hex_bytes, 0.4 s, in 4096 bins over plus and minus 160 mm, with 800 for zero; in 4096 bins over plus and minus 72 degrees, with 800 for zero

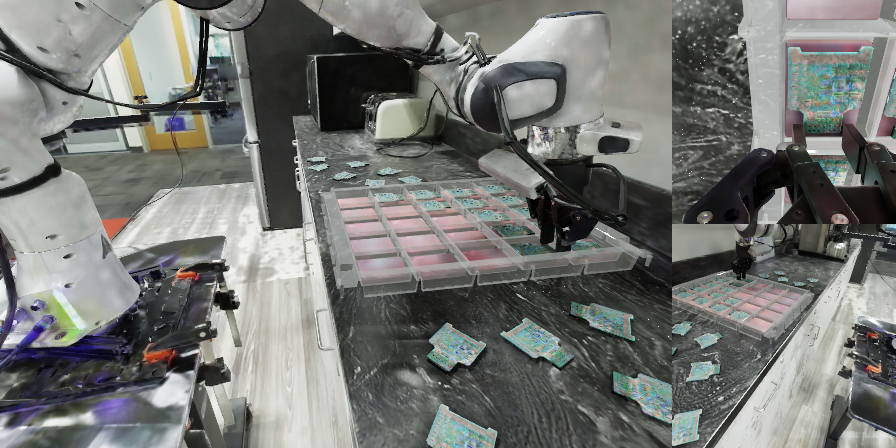R 367 296 485, 21 98 2, -11 0 99, 34. Camera 324, -2 45 89, 100 3 0

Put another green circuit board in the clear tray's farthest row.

8018037087FB7FF8017FF
